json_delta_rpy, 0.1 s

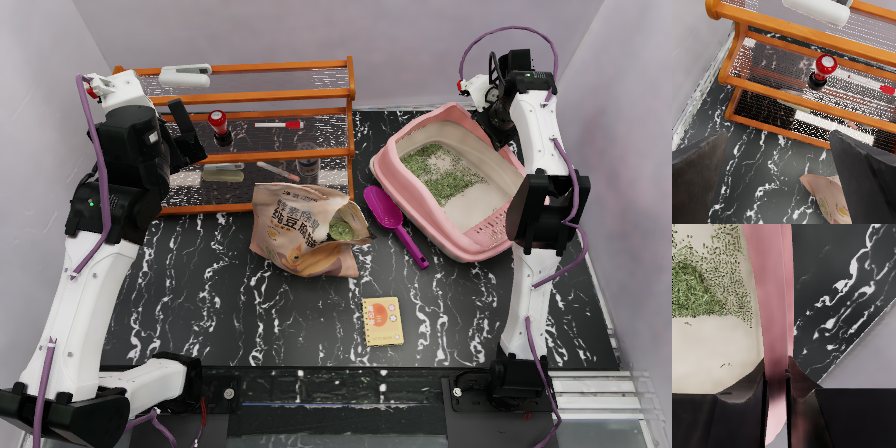R 529 -359 126, 40 -2 -92, 57 -78 26, 11. L 332 305 356, 89 28 -35, 33 -94 10, 87. Camera -166 10 934, 51 1 -86, 0 -100 -1

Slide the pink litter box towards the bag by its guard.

{"right": {"position": {"x": -3.2, "y": -7.3, "z": 1.0}, "rotation": {"roll": -0.6, "pitch": 0.0, "yaw": 0.0}, "grip": 0.00}}
